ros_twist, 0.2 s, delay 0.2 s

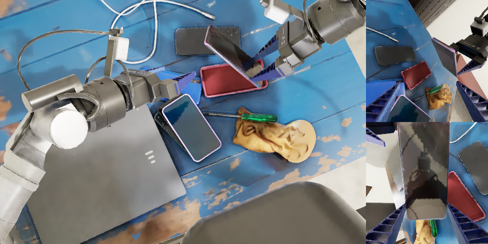R 362 -226 161, 0 78 -62, 67 -46 -58, 75. L 412 -59 188, 20 -88 -43, -53 -47 70, 103. Camera 180 19 997, 15 -6 -99, -38 -93 0

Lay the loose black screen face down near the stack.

right_twist: {linear: {x: 0.026, y: 0.077, z: 0.080}, angular: {x: 0.29, y: 0.12, z: -0.21}}
right_gripper: {position: 0.034}
left_twist: {linear: {x: -0.005, y: -0.009, z: 0.015}, angular: {x: -0.30, y: 0.16, z: 0.10}}
left_gripper: {position: 0.103}
